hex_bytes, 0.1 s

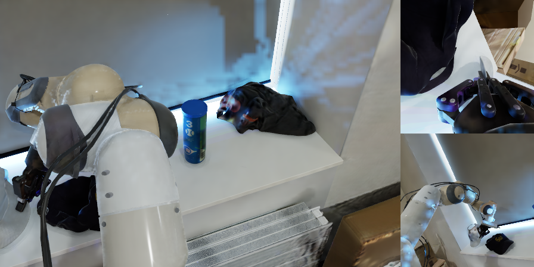R -473 830 648, -37 70 -61, -25 -71 -66, 6. Camera 907, 0 66 75, 100 0 0

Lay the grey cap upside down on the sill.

8008008007F88077FF9A5
